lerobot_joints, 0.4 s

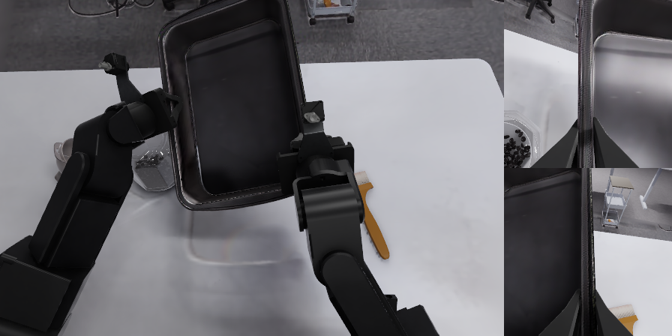R joints -26 13 30 -109 -6 -22 67, 513 -113 244, 88 10 -47, 17 -98 10, 12. L joints 35 -12 -25 89 48 35 -51, 599 121 208, 77 -34 -54, -1 -85 52, 12. Camera 212 -64 720, 46 6 -89, 7 -100 -3
{"right_j1.pos": -25.9, "right_j2.pos": 13.3, "right_j3.pos": 30.3, "right_j4.pos": -109.0, "right_j5.pos": -5.7, "right_j6.pos": -21.8, "right_j7.pos": 67.2, "right_grip.pos": 12, "left_j1.pos": 35.2, "left_j2.pos": -12.1, "left_j3.pos": -24.7, "left_j4.pos": 89.3, "left_j5.pos": 47.9, "left_j6.pos": 34.7, "left_j7.pos": -51.3, "left_grip.pos": 12}

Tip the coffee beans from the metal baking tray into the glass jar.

{"right_j1.pos": -18.6, "right_j2.pos": 14.5, "right_j3.pos": 26.1, "right_j4.pos": -111.6, "right_j5.pos": -8.1, "right_j6.pos": -23.2, "right_j7.pos": 67.0, "right_grip.pos": 0, "left_j1.pos": 34.4, "left_j2.pos": -10.8, "left_j3.pos": -29.3, "left_j4.pos": 88.1, "left_j5.pos": 45.8, "left_j6.pos": 36.1, "left_j7.pos": -54.1, "left_grip.pos": 0}
